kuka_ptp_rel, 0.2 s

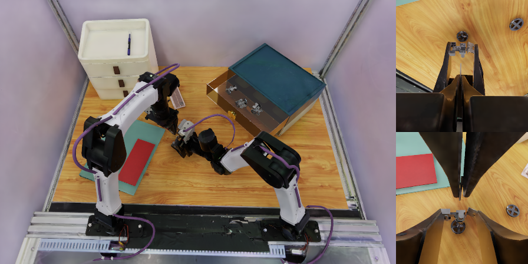R joints 50 118 52 53 -9 -6, 321 108 55, 50 83 -24, 86 -50 7, 46. L joints -24 113 102 -78 0 -84, 327 120 125, 1 0 -100, 86 -51 0, 1. Camera -164 1 957, 51 2 -86, 3 -100 -1

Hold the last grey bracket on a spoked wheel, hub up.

R: PTP_REL {A1 0.05, A2 1.02, A3 -0.09, A4 1.20, A5 0.07, A6 0.02}
R: GRIP(39.7)
L: PTP_REL {A1 -0.60, A2 -0.16, A3 -2.71, A4 2.59, A5 -0.45, A6 -0.60}
L: GRIP(0.0)
